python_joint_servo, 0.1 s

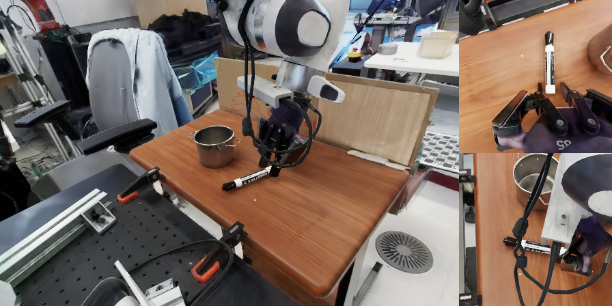R joints -12 40 6 -105 -1 123 11, 526 -48 18, -38 12 -92, 30 95 0, 38. Camera 171 -356 360, 53 66 -53, 73 -68 -11
arm.servo_j([-0.216, 0.702, 0.103, -1.840, -0.013, 2.143, 0.185])
arm.gripper.move(0.038)

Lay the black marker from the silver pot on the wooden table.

arm.servo_j([-0.217, 0.692, 0.104, -1.846, -0.012, 2.139, 0.185])
